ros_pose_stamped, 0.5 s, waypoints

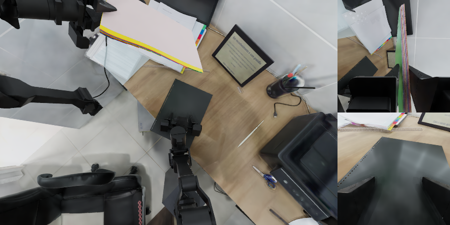R 272 -30 15, 68 50 -53, 59 -80 0, 86. L 269 258 422, 78 -15 -60, 59 -11 80, 7. Camera 137 -79 762, 14 14 -98, 70 -71 0
right_pose: {position: {x: 0.2718, y: -0.0303, z: 0.0149}, orientation: {x: -0.832, y: -0.274, z: -0.459, w: 0.150}}
right_gripper: {position: 0.0858}
left_pose: {position: {x: 0.2690, y: 0.2579, z: 0.4216}, orientation: {x: 0.690, y: 0.570, z: 0.283, w: 0.346}}
left_gripper: {position: 0.0072}

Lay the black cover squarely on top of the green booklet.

right_pose: {position: {x: 0.2681, y: -0.0086, z: 0.0122}, orientation: {x: -0.835, y: -0.273, z: -0.454, w: 0.148}}
right_gripper: {position: 0.0857}
left_pose: {position: {x: 0.2693, y: 0.2582, z: 0.4216}, orientation: {x: 0.690, y: 0.570, z: 0.283, w: 0.345}}
left_gripper: {position: 0.0000}
